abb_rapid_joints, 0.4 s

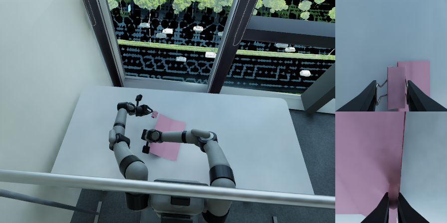R joints -63 -7 -93 -76 -41 11 -68, 404 166 71, 33 -6 -94, 19 98 0, 8. L joints -44 25 -23 -45 55 54 -38, 588 203 97, 38 -68 -63, -13 -71 69, 32. Camera -108 45 1259, 52 2 -85, 8 -100 2
T_ROB_R: MoveAbsJ [-63.4,-7.1,-92.6,-75.9,-40.8,11.2,-67.6], vmax, fine, tool0;
T_ROB_R: g_MoveTo 8.4;
T_ROB_L: MoveAbsJ [-44.0,24.5,-23.3,-44.8,55.2,54.5,-38.2], vmax, fine, tool0;
T_ROB_L: g_MoveTo 32.2;

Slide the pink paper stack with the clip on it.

T_ROB_R: g_MoveTo 0.0;
T_ROB_L: MoveAbsJ [-41.9,26.8,-25.2,-50.1,61.8,53.8,-32.5], vmax, fine, tool0;
T_ROB_L: g_MoveTo 27.4;
